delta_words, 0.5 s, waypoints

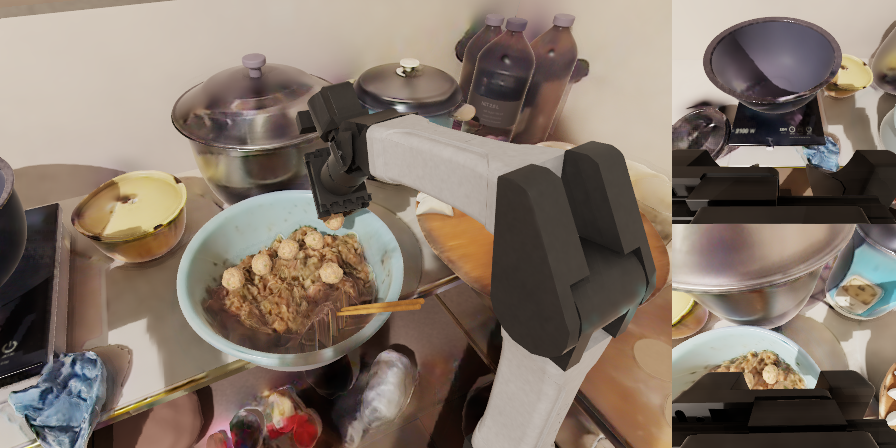R -4 449 519, -22 76 61, 95 1 33, 30. L -494 381 183, -30 69 66, 91 1 41, 73. Camera 596, 0 67 74, 100 0 0

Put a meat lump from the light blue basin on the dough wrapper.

R right 115 up 86 near 1 tipnear 1 cw 15 tipright 1 close 3 L right 0 tipaway 0 open 1
